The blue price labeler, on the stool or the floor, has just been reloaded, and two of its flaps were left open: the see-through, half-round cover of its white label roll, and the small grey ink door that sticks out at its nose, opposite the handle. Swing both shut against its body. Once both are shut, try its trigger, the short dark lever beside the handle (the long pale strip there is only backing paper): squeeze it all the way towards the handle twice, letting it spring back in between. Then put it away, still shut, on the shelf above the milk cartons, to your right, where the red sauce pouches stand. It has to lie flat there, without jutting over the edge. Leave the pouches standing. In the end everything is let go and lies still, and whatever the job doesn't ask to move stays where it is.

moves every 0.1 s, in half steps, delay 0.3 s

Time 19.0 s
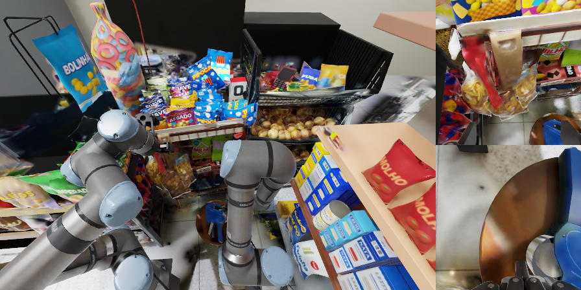C547 R520774359495598482400494492001 L441632368497588547600501506088

R496488498500498500540
R498494498500498500540
R498498498500498500540
R498498498500498500540
R498500500500500500537
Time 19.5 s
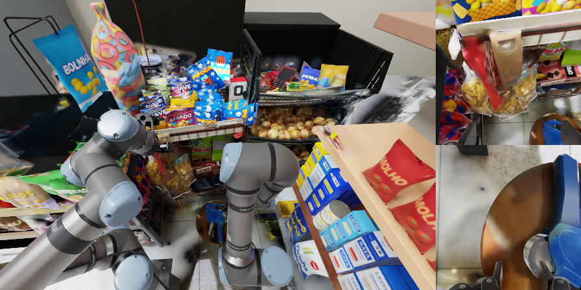C547 R520770359495598482400494493041 L441632368497588547600501506088

R498500500500500500522
R500500500500500500510
R500500500500500500507
hold
hold
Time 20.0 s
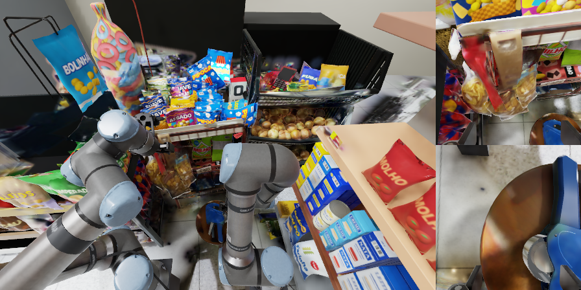C547 R520770359495598482401494492084 L441632368497588547600501506088

hold
R496502498498500500500
R486506489490500500500
R471510477480500499500
R456514462468500498500
R441516445458498494500
R431512431450498492500
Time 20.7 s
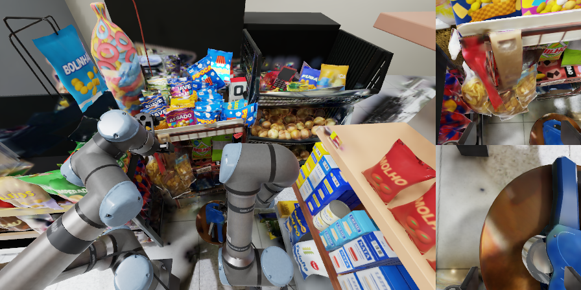C547 R519770358495598480401494492088 L441632368497588547600501506088

R426506420445496487500
R426498412443496483500
R430488413443496481500
R438482417447496479500
R449480429455496480500
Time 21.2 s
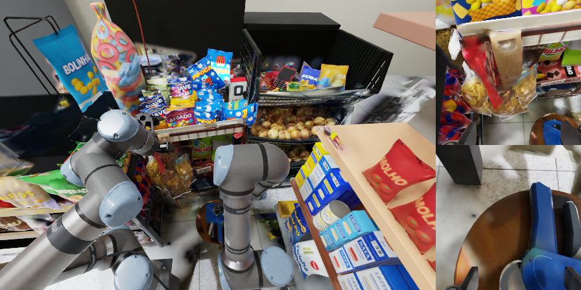C547 R510771349499590457400496492088 L441632368497588547600501506088

R463482446467496484500
R476488465479498489500
R485492479488498493500
R493496488494500496500
R496498494
